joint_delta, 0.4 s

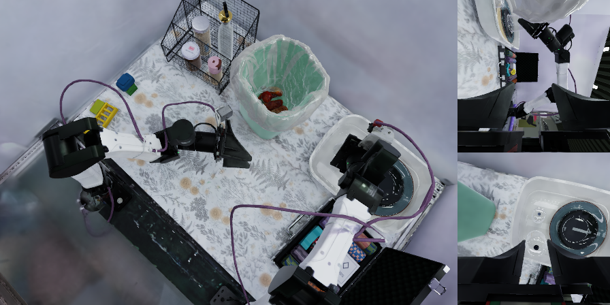R joints 5 124 115 -37 -7 -6, 559 -241 158, 66 17 -73, 24 -97 0, 50. L joints -31 101 43 58 25 -91, 347 -19 207, 57 -82 0, 1 1 100, 84. Camera 188 -95 963, 18 16 -97, 66 -75 0

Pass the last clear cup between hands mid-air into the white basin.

R500497434571498505488 L500500500500500500501
